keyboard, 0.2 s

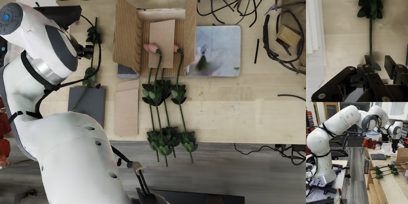R -347 766 252, 1 100 9, 100 0 -6, 29. Camera 865, -15 98 12, 99 15 0

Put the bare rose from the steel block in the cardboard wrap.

> f3 w1 x1
